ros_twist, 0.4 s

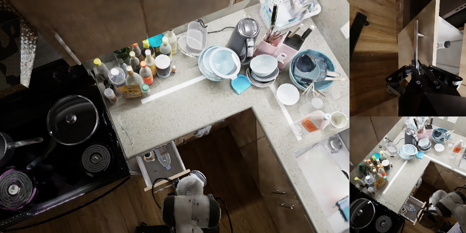R 408 3 -205, 35 40 -85, 83 29 48, 13. Camera 444 6 1464, 23 -2 -97, -7 -100 1

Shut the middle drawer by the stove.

twist: {linear: {x: 0.122, y: 0.041, z: -0.002}, angular: {x: 0.08, y: -0.22, z: 0.00}}
gripper: {position: 0.000}
